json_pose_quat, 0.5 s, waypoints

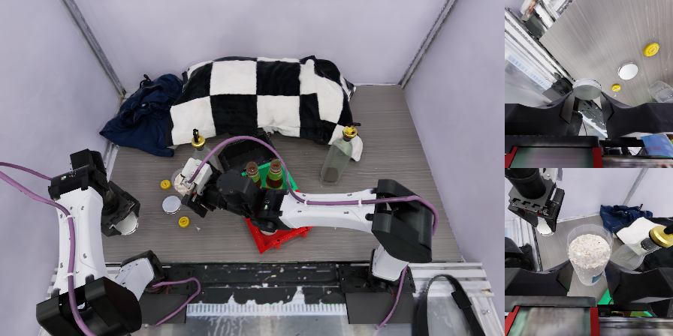R 201 187 197, 44 87 -24, 90 -41 14, 60. L 134 375 135, 9 23 -97, 82 -56 -6, 56. Camera -114 15 854, 49 2 -87, -1 -100 -3
{"right": {"position": [0.201, 0.187, 0.197], "rotation": [0.283, -0.639, -0.462, -0.546], "gripper": 0.060}, "left": {"position": [0.134, 0.375, 0.135], "rotation": [0.083, -0.879, -0.459, -0.096], "gripper": 0.056}}

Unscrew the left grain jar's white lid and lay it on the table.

{"right": {"position": [0.192, 0.123, 0.220], "rotation": [0.356, -0.619, -0.506, -0.484], "gripper": 0.044}, "left": {"position": [0.166, 0.348, 0.039], "rotation": [-0.003, -0.877, -0.480, -0.007], "gripper": 0.040}}
